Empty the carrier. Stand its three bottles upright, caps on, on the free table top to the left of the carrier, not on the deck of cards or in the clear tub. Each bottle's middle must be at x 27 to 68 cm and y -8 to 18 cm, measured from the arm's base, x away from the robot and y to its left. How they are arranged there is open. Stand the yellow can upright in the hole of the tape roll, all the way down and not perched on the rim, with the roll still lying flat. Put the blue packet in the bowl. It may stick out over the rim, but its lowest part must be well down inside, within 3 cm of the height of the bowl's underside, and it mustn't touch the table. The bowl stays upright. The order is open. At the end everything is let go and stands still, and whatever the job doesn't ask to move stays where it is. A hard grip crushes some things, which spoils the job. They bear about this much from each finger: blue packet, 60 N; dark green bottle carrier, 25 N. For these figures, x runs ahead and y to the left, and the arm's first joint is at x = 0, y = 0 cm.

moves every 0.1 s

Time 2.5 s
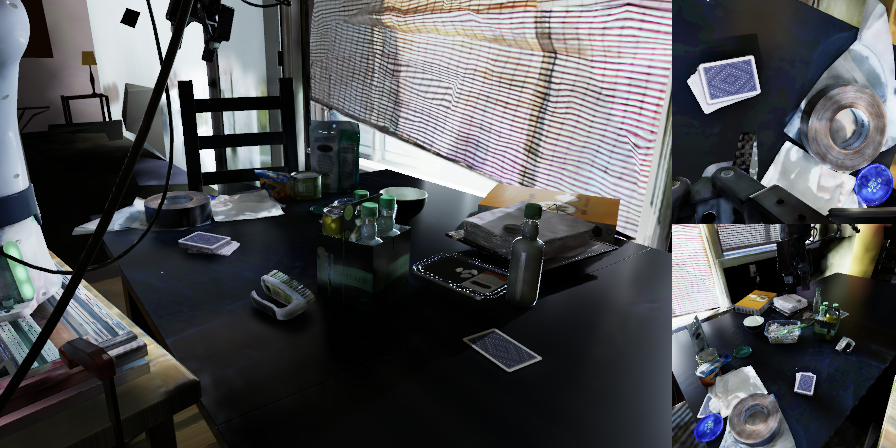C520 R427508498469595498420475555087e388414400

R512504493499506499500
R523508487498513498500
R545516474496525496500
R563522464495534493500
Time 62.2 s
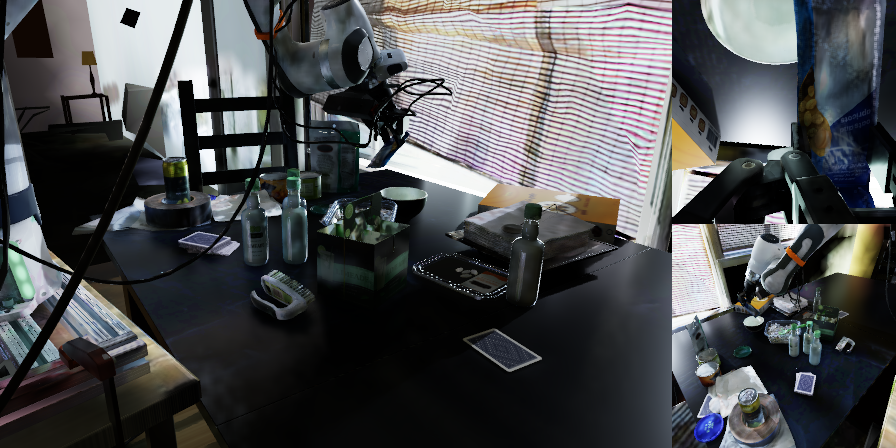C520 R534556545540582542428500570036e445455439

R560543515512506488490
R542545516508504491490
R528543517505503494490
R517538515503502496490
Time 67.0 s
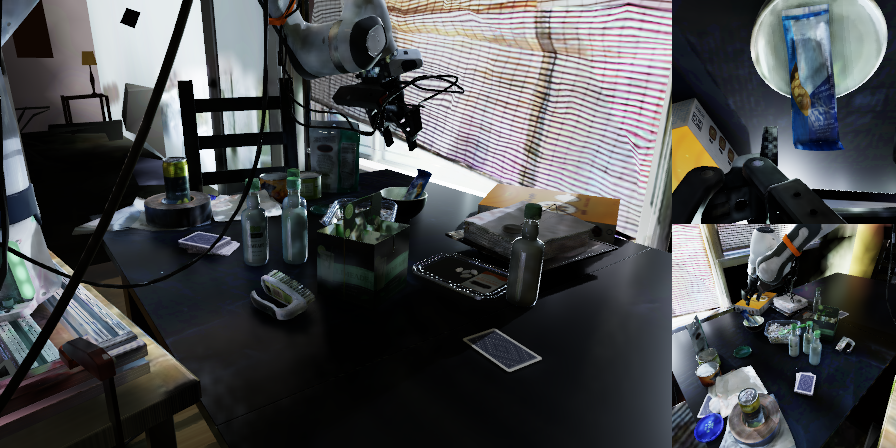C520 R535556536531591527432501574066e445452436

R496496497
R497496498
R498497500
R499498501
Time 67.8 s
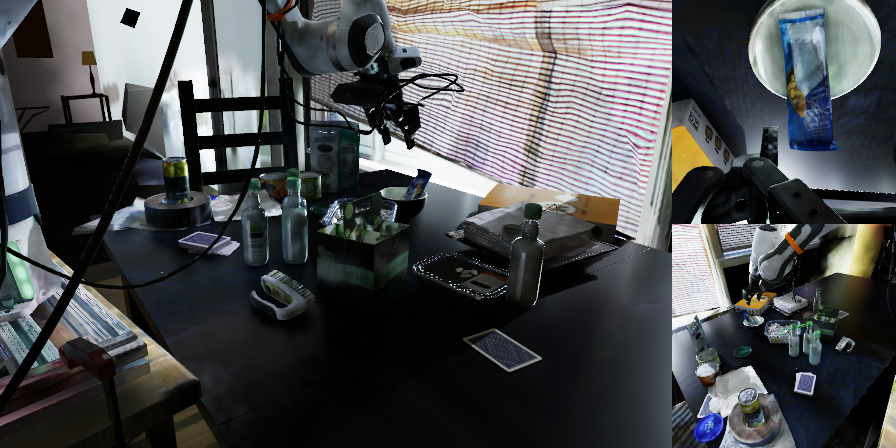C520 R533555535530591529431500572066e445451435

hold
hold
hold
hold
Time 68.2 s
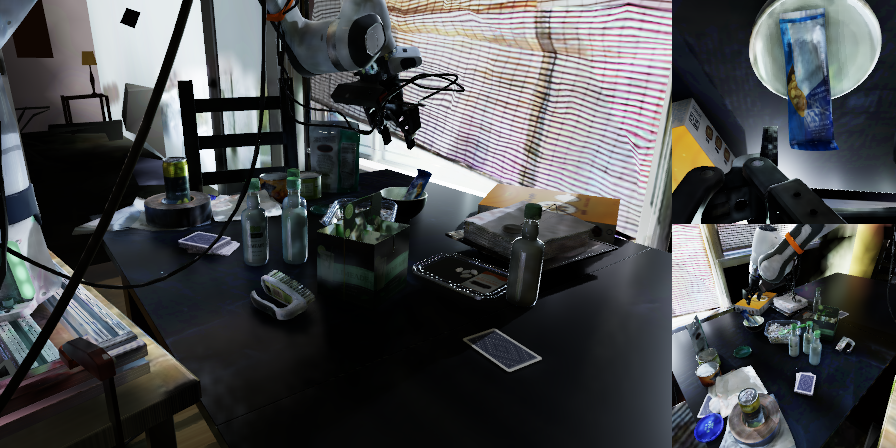C520 R533555535530591529431500572066e445451435

hold
hold
hold
hold
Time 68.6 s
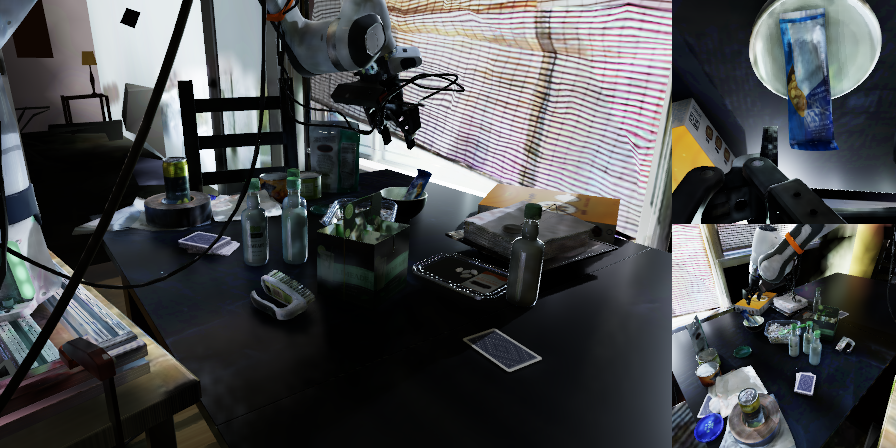C520 R533555535530591529431500572066e445451435

hold
hold
hold
hold
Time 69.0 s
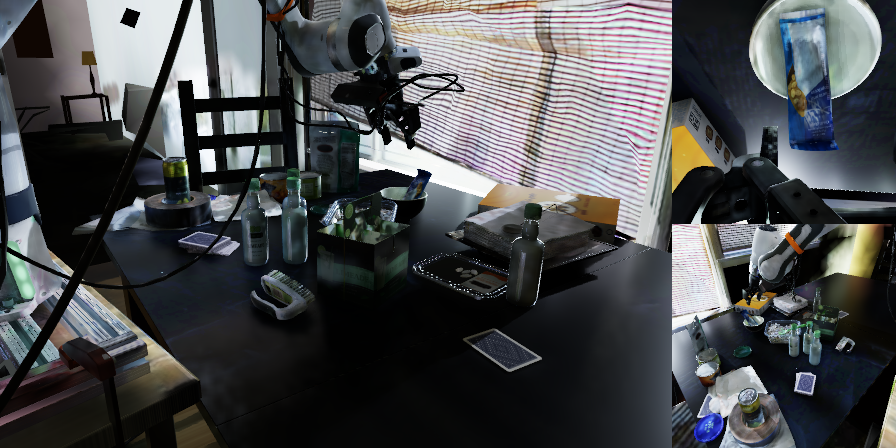C520 R533555535530591529431500572066e445451435

done
